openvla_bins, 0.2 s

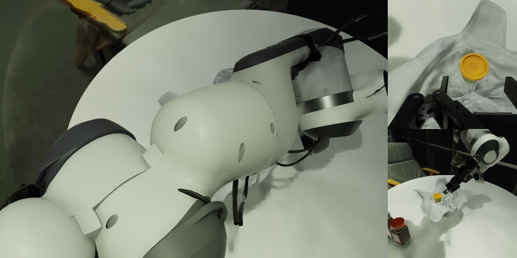R 103 -6 896, -66 17 73, 31 -83 47, 69. Camera 873, 0 -52 -85

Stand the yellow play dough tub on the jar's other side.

128 128 129 128 129 128 207
